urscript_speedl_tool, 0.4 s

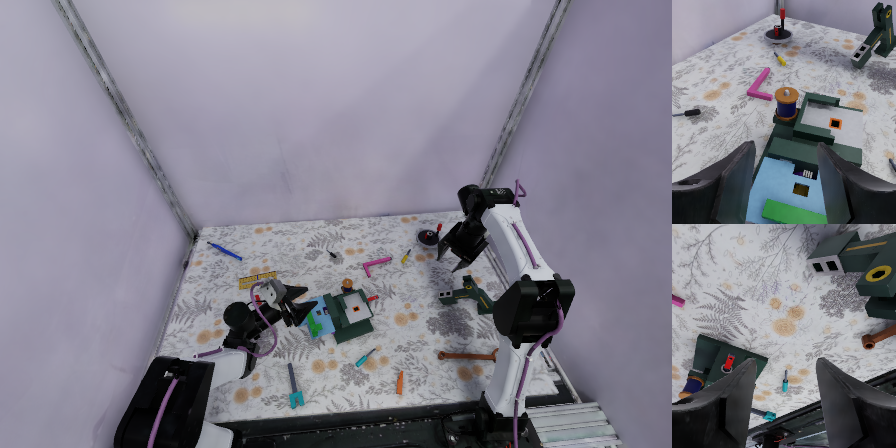R 311 686 508, -3 99 15, 68 13 -72, 47. L -89 707 415, 81 -7 58, 58 -1 -81, 47. Camera 879, -1 72 70, 100 2 0

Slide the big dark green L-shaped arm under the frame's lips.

speedl(in_tool([0.133, 0.156, 0.074, -0.37, 0.16, 1.75]), a=5) # right
rq_move(121) # right
speedl(in_tool([0.000, 0.000, 0.000, 0.00, 0.00, 0.00]), a=5) # left
rq_move(117) # left
